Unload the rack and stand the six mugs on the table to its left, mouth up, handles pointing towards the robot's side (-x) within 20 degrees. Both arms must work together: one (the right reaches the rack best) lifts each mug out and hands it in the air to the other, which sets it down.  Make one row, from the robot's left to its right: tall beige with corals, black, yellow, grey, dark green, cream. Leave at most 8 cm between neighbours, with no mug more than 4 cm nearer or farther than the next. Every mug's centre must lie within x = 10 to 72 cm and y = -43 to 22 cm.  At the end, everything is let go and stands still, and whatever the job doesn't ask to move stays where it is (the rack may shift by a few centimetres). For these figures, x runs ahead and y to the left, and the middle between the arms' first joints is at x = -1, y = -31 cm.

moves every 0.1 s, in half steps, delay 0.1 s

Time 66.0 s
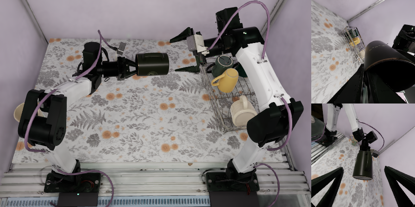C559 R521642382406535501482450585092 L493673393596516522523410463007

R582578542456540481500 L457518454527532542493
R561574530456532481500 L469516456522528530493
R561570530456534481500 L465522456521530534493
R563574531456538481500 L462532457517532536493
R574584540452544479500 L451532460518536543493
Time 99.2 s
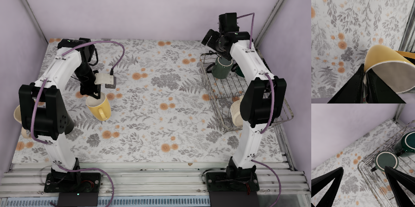C559 R576684438513575565587524456093 L448701374520597490509488401006

R575560465460522469500 L473512458514550512494
R566560458461518475500 L475514466514546512494
R556554455463514480500 L478520470514544512494
R549550458466512484500 L477526467511542513494
R542548455466512487500 L483518468506536510494
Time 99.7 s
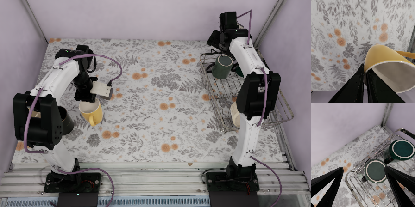C559 R584688442526575561585512449093 L442705372510599499492500400006

R535548451467510489500 L486514475505532507494
R527548449468508492500 L488514476503530506494
R526548448467508494500 L488518471501530507494
R526550451469508495500 L487516468501528507494
R526552451469508495500 L487516470501528507494
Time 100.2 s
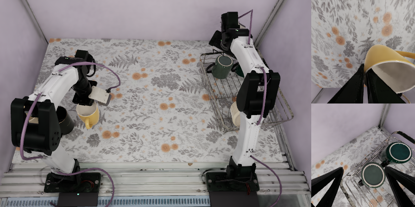C559 R587690443528575560585509448093 L440707372506600505483506402006

R524552451469508495500 L487516470501528507494
R519548451471508496500 L490510472499524506494
R517548452471508496500 L492506473497520505494
R515546451471508496500 L495504472494518503494
R515546451471508496500 L495504470492518502494
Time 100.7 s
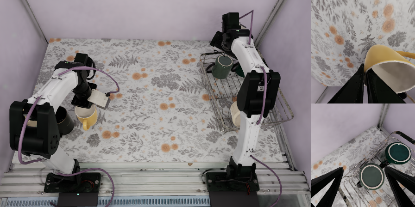C559 R588690443528576559585509448093 L439709372504600509479510403006

R516546449471508496500 L496504466492518502494
R516544449471508496500 L496504466490516502494
R516544449471508496500 L496504466490516502494
R516544449471508496500 L496504466489516503494
R516544449471508496500 L496504466489516503494
R516544449471508496500 L496504466489516503494
R514544448471508496500 L497504467490516502494
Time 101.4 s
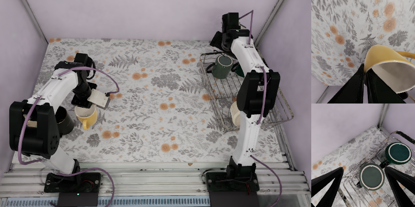C559 R589691443529576558585508448093 L439709372503600509478510403006

R512538452472506497500 L497504467490516502494
R508530455476506498500 L498504470490514502494
R506522460479504500500 L497502471492512502494
R505520462481504501500 L499502472493512501494
R505520462481504501500 L499502472493512501494
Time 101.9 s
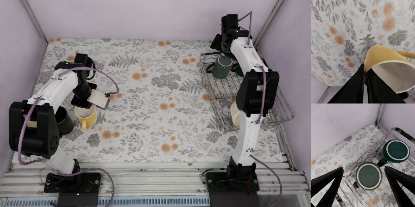C559 R590694442531578555584504447093 L439709372503600509477510403006

R504520463481504501500 L499502472493512501494
R502520462481504501500 L498504474493512501494
R502520462481504501500 L498504474490512502494
R502520462481504501500 L499504477493510501494
R501520464482504500500 L500502479493510501494
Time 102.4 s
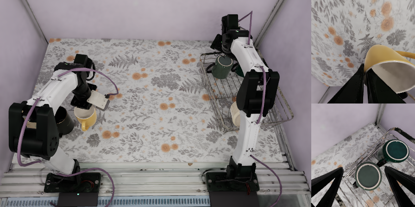C559 R590694442531578555584504446093 L439709371503600509475509404006

R501520464482504500500 L499502481493508501494
R501518464482504500500 L499502481493508501494
R501520464481504501500 L499502481493508501494
R501520464481502501500 L499502481493508501494
R501520464481502501500 L500512479493508501494
R501518464483502502500 L500524479493508501494
R501518464483502502500 L500524479493508501494
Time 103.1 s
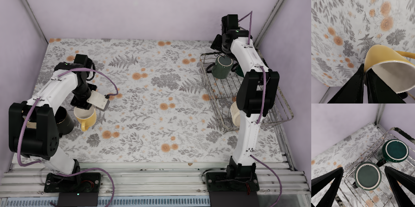C559 R590694441531578555584504446093 L439710370503600508474508404006

R501518464483502502500 L500524484496508500494
R500518466483502502500 L500522491498508499494
R498518465483502502500 L500524491498508499494
R498518465484502500500 L500524491498508499494
R499516468484502500500 L500518491498508499494
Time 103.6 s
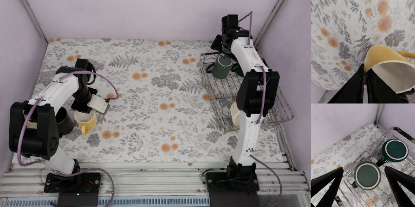C559 R590694441531578554584503446093 L439714369503600506474507404006

R499516468484502500500 L499518493498506499494
R499516468484502500500 L499518493498506499494
R498516470486502501500 L500518491496506498494
R498514470486502501500 L500514491496506500494
R499512472487502502500 L500510491496506500494
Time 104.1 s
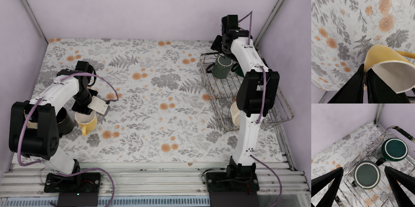C559 R590695440531579553584503446093 L439716369503600508473508404006

R500512475488502501500 L501510489496506500494
R499512477488502501500 L499510488494506499494
R499510477488502501500 L499510488494506499494
R499510477488502501500 L500510487494506499494
R499510477488502501500 L500510487494506499494
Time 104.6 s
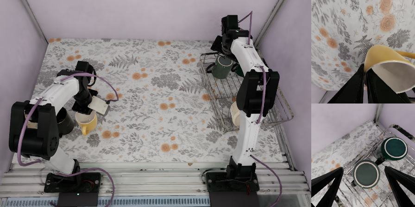C559 R590695440531580552584502446093 L439716369503600508473509404006

R498510478490502502500 L500510487494506499494
R500508479490502502500 L500508487494506499494
R500508479490502502500 L500508487494506499494
R499508481491502500500 L499508488494506499494
R499508481491502500500 L499508488494506499494
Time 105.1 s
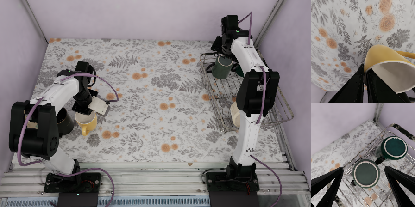C559 R590695439532580552584502445093 L439716369503600508473509404006

R499508481490500502500 L499506488494506499494
R500508479491502500500 L501506489494504499494
R499508481491500500500 L501506489494504499494
R499508481491500500500 L501506489496504500494
R499508481491500500500 L501506489496504500494
R499508481490500502500 L501506489496504500494
R500508479491502500500 L498506490494504499494
R499508481491500500500 L498506490496504500494
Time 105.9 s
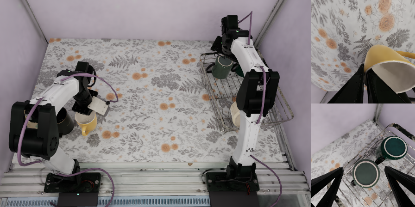C559 R590695439532580551584502445093 L439716369503600508472508404006

R498506483493500501500 L500506491496504500494
R500506484493502501500 L500506491496504500494
R500506484493500501500 L500506491496504500494
R498506483493500501500 L500506491
R498506483493500501500 L500506491496504500494
R500506484493500501500 L500506491
R500506484493500501500 L498506490
R498506483493500501500 L500506491
R498506483493500501500 L499504493
R500506484493500501500 L501504494
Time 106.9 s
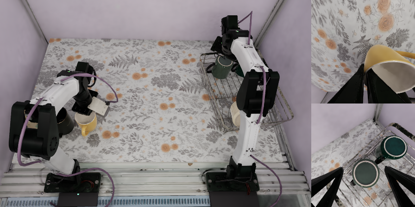C559 R590695439532580551584502445093 L439717369503600508471508405006

R500506484493500501500 L501504494
R500506484493500501500 L501504494
R498506483493500501500 L501504494
R500506484493500501500 L501504494
R499506486493500501500 L500504496
R499506486493500501500 L500504496
R498504487493500501500 L500504496
R498504487 L500504496
R498502490 L500504496
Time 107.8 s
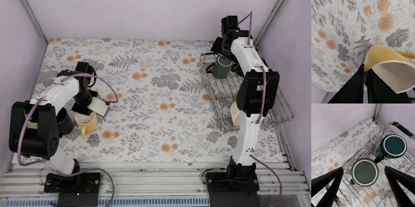C559 R590696438532581549584501445093 L439717369503600508470508405006

R498502492 L500504496
R498502492 L500504496
R498500492 L500504496
R498500492 L500504496
R498512492 L500504496
R498524492 L500504496
R496542491 L500504496
R495552493 L500504496
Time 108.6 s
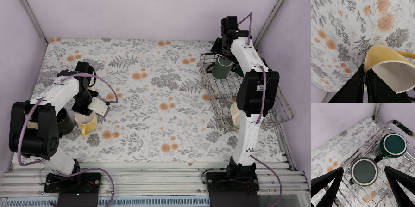C559 R590699437532582548584500445093 L439717369503600508470508405006

R495544497 L500504496
R496532503 L500504496
R498526504 L500504496
R497526501 L500504496
R497524501 L500504496
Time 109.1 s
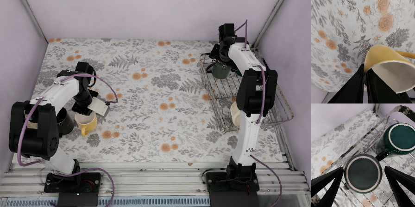C559 R591706437532582547584499445093 L439717369503600508470508405006

R497518501 L500504496
R497518501 L500504496
R496522498 L500504496
R497526496 L500504496
R497524496 L500504496
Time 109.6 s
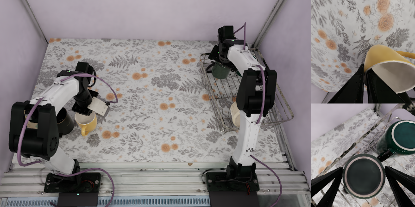C559 R590708437532582548584500445093 L439717369503600508470508405006

R497518496 L500504496
R497514496 L500504496
R497514496 L500504496
R498516495 L502504496
R497516494 L502504496
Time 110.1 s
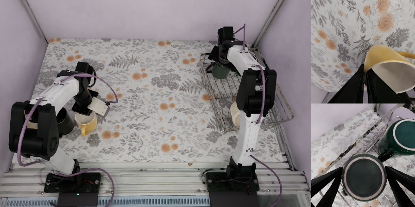C559 R590709437532581549584500445093 L439717369503600508470508405006

R497516494 L500504496
R497516494 L499504497
R499516493 L499504497
R499516493 L500502496
R498514495 L502502496
R497512496 L502504496
R497510496 L500504496
R497510496 L499504497
R497510496 L499504497
R497510496 L500504496
R497510496 L500504496
R499510497 L502504496
R500510496 L502504496
R500508496 L500504496
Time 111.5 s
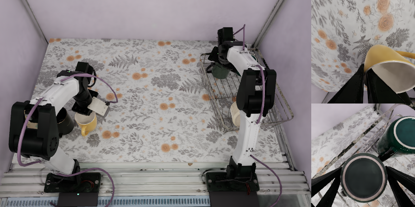C559 R590710437532582548583500445093 L439717369503600508470508405006

R499506497 L499502497
L499504497
L500504496
R500502500500500500460 L502504496496500498540
R500502500500500500460 L502504496496500498540
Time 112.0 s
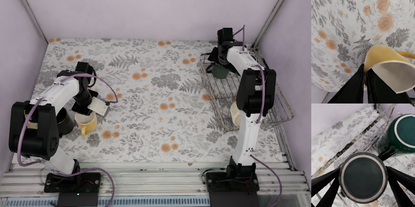C559 R590710437532582548583500445085 L439717369503600508470508405012

R501502498500500500460 L501502498498500499537
R501502498500500500460 L503498504500500500506
R501502498500500500460 L502496505
L502496505
L499496506
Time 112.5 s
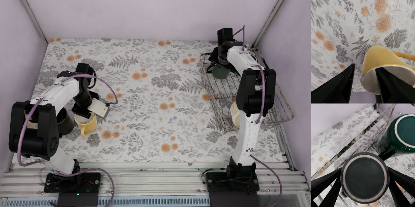C559 R590710437532582548583500445086 L439718367503600506470507405049

L499496506
L500478504
L499460502
L499432502
L499404506
L504386514505494491500
L510382510501490485500
R499484497 L521402511491482475500
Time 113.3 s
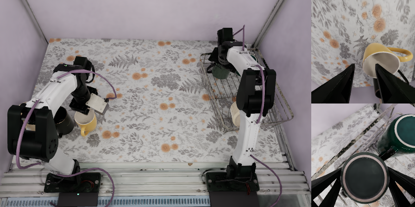C559 R590710437532582548583500445086 L439705368505600506470507405049

R499464497 L532422513483476468500
R497434496 L542442515477470463500
R497406496 L545456517473466461500
R492380498504496509490 L543458516475464462500
R486362504511492517490 L541458517478464465500
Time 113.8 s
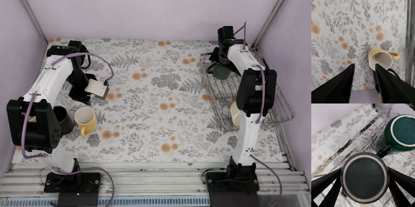C559 R590705435531584545583498445086 L445695372523597498483502401049

R481368501511490522490 L537460515482468470500
R469366490512488529490 L536462517484468471500
R463358485514486533490 L535462519486466472500
R459360483515486535490 L533464520487466473500
R445356475519484540490 L534462525488464471500
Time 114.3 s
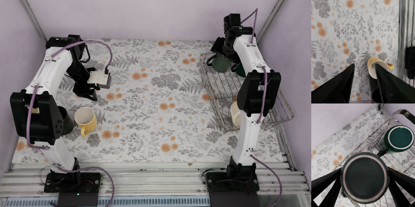C559 R586693435517588545586510449086 L450691374538592494499494400049

R436348470522484544490 L536462526487464468500
R448368474521486536490 L530466525491470475500
R457372479522490530490 L523470521493476478500
R449372477527488535490 L526468523491474475500
R433366469527486542490 L531464528487468470500
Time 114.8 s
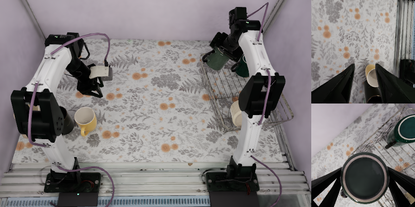C559 R579686431499589545585525453086 L455689376549587494511487401049

R442372473529486536490 L526466528489472474500
R455384478526490528490 L519470524493480480500
R443396474525486534490 L523468524491478475500
R428404466522484544490 L528462529487472468500
R407404457524478553490 L535460532485466460500
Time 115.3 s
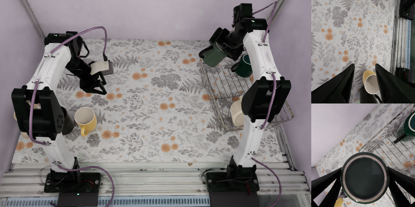C559 R572679426482586547581540457086 L458686378560580495521479405049

R397386459530478559490 L537456536488462455500
R417384476534482547490 L531462535494470465500
R410382477534480550490 L530464532493472462500
R402388475535478553490 L532460533495472459500
R390398464533474561490 L535456532494470452500
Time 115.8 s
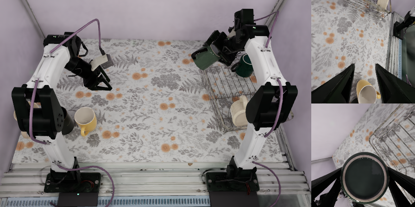C559 R561675420461578548571559462086 L463684380574568499531465411049

R382396457534472564490 L536452535496468448500
R405390474535476553490 L527448530502476458500
R404384476537476554490 L526438532505476457500
R401384472538474557490 L527436535507478454500
R390392459537472563490 L530440532502476449500
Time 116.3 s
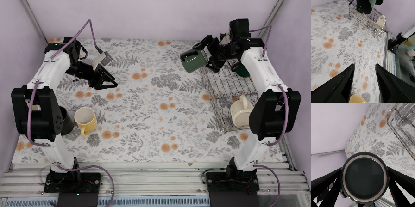C559 R548675414440564548556576468086 L468683383586551507535452420049

R406392463533474552490 L522442530507482458500
R405384465537474554490 L523436533507482456500
R430380478538478543490 L517436532511488467500
R420386466538478548490 L520440527508488464500
R408388455538474552490 L522436527509490462500
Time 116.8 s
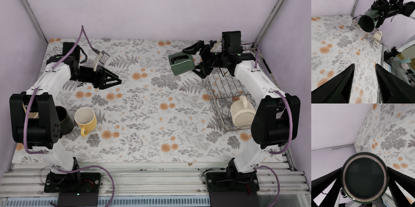C559 R536675409425548546540588473086 L471681386592535517535443426049

R414392456537474549490 L520442522509492466500
R406390452537474549490 L519438524511494467500
R408384455539474550490 L523432526514496469500
R414384454540476549490 L522438519513498471500
R419384452539476546490 L524438515514498474500
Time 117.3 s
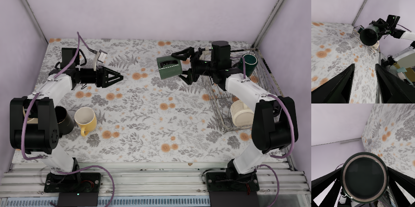C559 R522677402415531542522594476086 L474681388595521524532434431049

R430382458539480541490 L519434515515500476500
R440386463539482537490 L518434512516500479500
R450394466538484531490 L517436511517500482500
R464404474534486525490 L514444508515502485500
R471414478530490521490 L515450506514502487500
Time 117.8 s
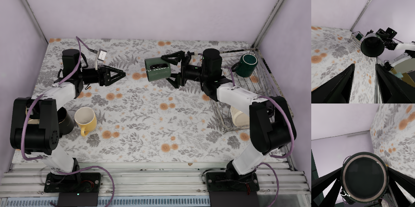C559 R512673397409516539510598483086 L476678390596511527527432432049

R474422481528490520490 L514456508514500487500
R475430480527490517490 L515464506511500488500
R474432481526492516490 L514468508509500487500
R473436483526492516490 L514470512509498487500
R473440483524494515490 L514474512507498488500
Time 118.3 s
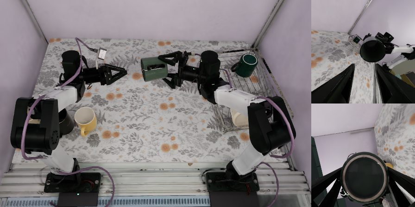C559 R509670395408510537505599485086 L478675390596504527523431431049

R478442486522494514490 L512476511507498490500
R485444490521494511490 L508474511508496493500
R492442494521496511490 L505476512509496496500
R492442494524496511490 L504480514508496498500
R492442494524496511490 L505480512508496498500
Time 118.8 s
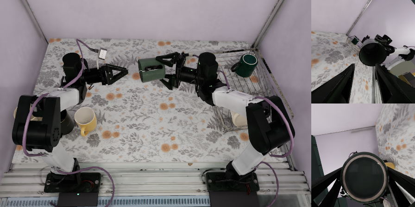C559 R507670394407509537504599486086 L479674390596501527520430431049

R492444494522494510490 L504482514508496498500
R492444494522494510490 L504482514508496498500
R492444494522494510490 L505482512508496498500
R492444494522494510490 L505484512508496498500
R492442494522494510490 L503484511508496498500
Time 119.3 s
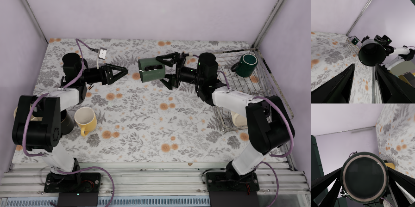C559 R507670394407509537504599486086 L479674390596501527520431431049

R492442494522494510490 L503484511507496499500
R492442494522494510490 L505486512505496498500
R492442494522494510490 L505486512505496498500
R492442494522494510490 L504484514505496498500
R492444494522494510490 L504484514505496498500
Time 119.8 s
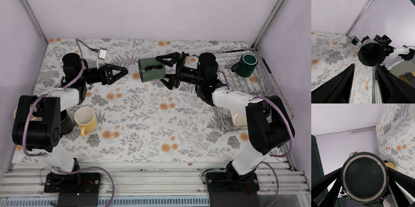C559 R507670394407508537503599487086 L479674390596501527520431431049

R492448494519494508490 L504484514505496498500
R494456494514496508490 L504484514505496498500
R494462494511496506490 L504484514505496498500
R494464494511496506490 L502484513507498499500
R496466495511496506490 L502486510507498499500
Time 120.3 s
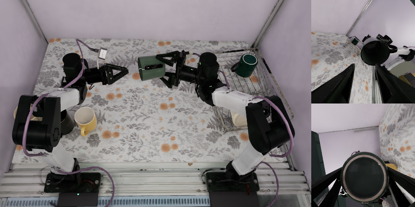C559 R507667394407505536501600491086 L479674390596501528520430431049

R496466495509496505490 L500486509507498499500
R496468495509496505490 L501484507507498499500
R496470495507498504490 L501484507507500499500
R496470495507498504490 L502486505507500499500
R496470495507498504490 L502486505505500498500
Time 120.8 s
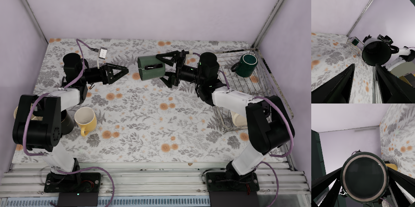C559 R507667394407504536501600492086 L479674391596500528521431431049

R497470496508498502490 L502486505505500498500
R496472498508498502490 L500486504
R496470498507498504490 L500488504
R496470498507498504490 L500488504
R497470496507498504490 L515484510506500501522
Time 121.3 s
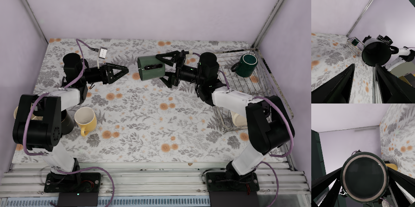C559 R507667394407504536501600492086 L479673391596500528520431431049

R496470498508498502490 L531482514507500499522
R497470496508498502490 L549480522509500500515
R496470498507498504490 L553484524509498500500
R496470498507498504490 L545484526509496500500
R496470498507498504490 L534486525508496502500
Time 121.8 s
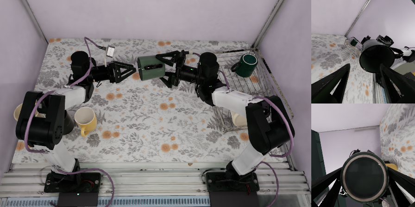C559 R507667394407504536501600492086 L488672392597499526519432429071

R496470498508498502490 L528488524506496501500
R497472496508498502490 L523490521506496501500
R496470498507498504490 L520494518506496501500
R496470498507498504490 L517494516506496501500
R496470498507498504490 L515492515506498501500
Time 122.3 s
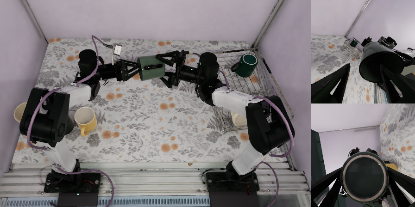C559 R507667394407504536501600492086 L492673395596500527520432430071

R496470498507498504490 L517492516507498499500
R496470498508498502490 L518492514507498499500
R496470498508498502490 L512492511507498499500
R496472498507498504490 L507486508509498500500
R496472498507498504490 L502480508512498499500
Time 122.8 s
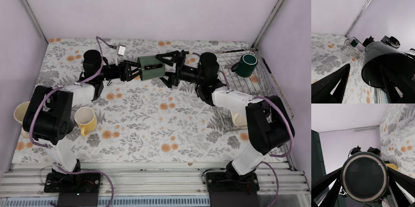C559 R507667394407504536501600492086 L495674396596501527520431431071

R496470498507498504490 L500480509512498499500
R496470498508498502490 L501480507512500499500
R496472498508498502490 L501480507512500499500
R496472498507498504490 L501480507512500499500
R496470498507498504490 L501480507510500498500
R496470498507498504490 L501480507509500500500
R496470498508498502490 L501480507509500500500
R496470498508498502490 L502480505509500500500
R496470498507498504490 L500484504509500500500
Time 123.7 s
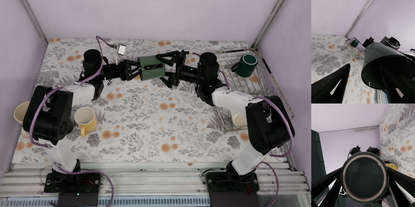C559 R507667394407504536501600492086 L495674396596500528520431430071

R496470498507498504490 L500486504509500500500
R497470496507498504490 L500484504509500500500
R496470498508498502490 L500484504509500500500
R496472498508498502490 L500484504509500500500
R496470498507498504490 L500484504509500500500
R496472498507498504490 L500486504509500500500
R496472498507498504490 L500486504509500500500
R496472498508498502490 L501490503506500501500
R496470498508498502490 L499492502
R497470496507498504490 L499492502
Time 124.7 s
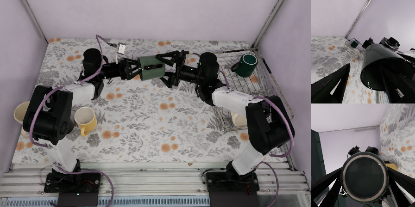C559 R507667394407504536501600492086 L495673396596500528521433428071

R496470498507498504490 L499494502
R496470498507498504490 L499492502
R496470498508498502490 L499492502
R496470498508498502490 L500486500503500499460
R496470498507498504490 L502482496503500499460
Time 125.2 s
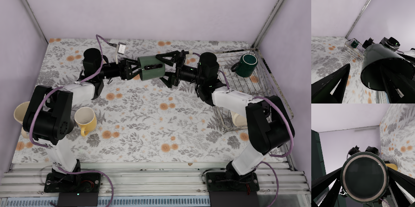C559 R507667394407504536501600492086 L495673397596500528521434428058

R496472498507498504490 L502482496503500499460
R496472498507498504490 L502482496503500499467
R496470498507498504490 L499482497503500499473
R496476498508498502490 L500480496504500497490
R496478498511498501490 L501480494499502497492
